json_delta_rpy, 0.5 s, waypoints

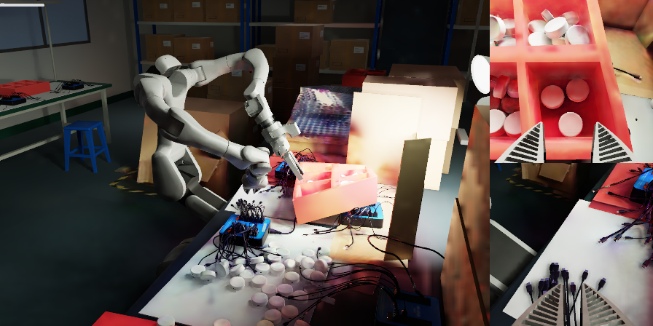R 394 -44 89, -34 65 -69, 89 46 0, 18. L 607 -45 195, 56 2 -83, 16 -98 8, 56. Camera 952 -1672 845, -32 88 -34, 94 34 0

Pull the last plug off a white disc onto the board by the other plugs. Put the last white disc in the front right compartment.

{"right": {"position": {"x": 1.5, "y": 1.0, "z": 4.9}, "rotation": {"roll": 0.4, "pitch": 0.0, "yaw": -0.3}, "grip": 0.16}, "left": {"position": {"x": 1.0, "y": -0.7, "z": 3.7}, "rotation": {"roll": 0.0, "pitch": -0.4, "yaw": -0.2}, "grip": 0.48}}
